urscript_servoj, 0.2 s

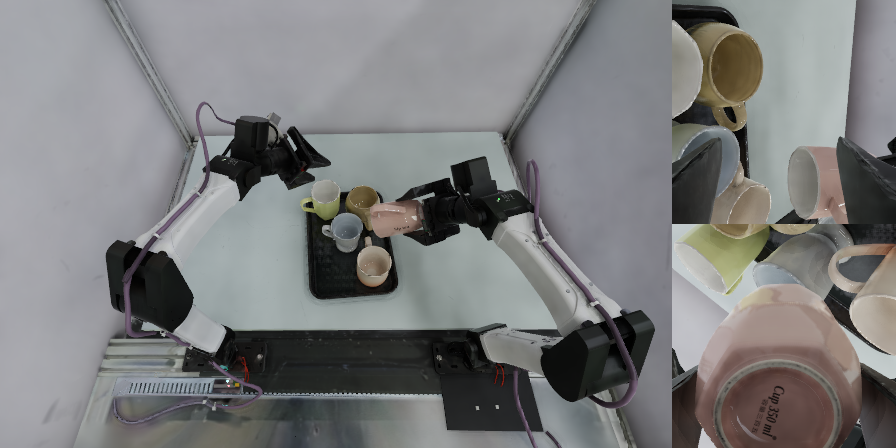R joints 16 72 63 -46 -17 89, 286 -137 206, 46 42 -78, -77 -24 -59, 78. L joints -19 92 79 -22 23 -52, 396 76 249, 59 -62 -51, 5 -61 79, 62. Camera -119 12 854, 51 2 -86, 1 -100 -2
servoj([0.2813, 1.2552, 1.0998, -0.8031, -0.2909, 1.5529]) # right
rq_move(26) # right
servoj([-0.3304, 1.6040, 1.3867, -0.3890, 0.4063, -0.9060]) # left
rq_move(73) # left

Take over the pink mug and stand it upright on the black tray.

servoj([0.2856, 1.2335, 0.9978, -0.2842, -0.6111, 1.6799]) # right
rq_move(146) # right
servoj([-0.3065, 1.4188, 1.1496, -0.0583, 0.5067, -1.4257]) # left
rq_move(72) # left
